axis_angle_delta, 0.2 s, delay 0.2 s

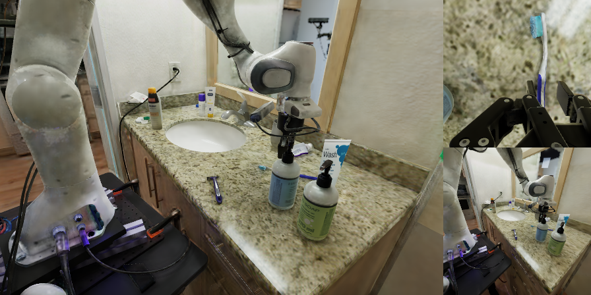R 505 -298 42, 0 -1 -100, 96 27 0, 32. Camera -95 -575 400, 66 61 -44, 68 -73 1

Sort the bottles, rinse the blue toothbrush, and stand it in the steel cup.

position: 0.2 0.0 -2.9; rotation: -0.02 -0.12 0.99 0.6; gripper: 2.5
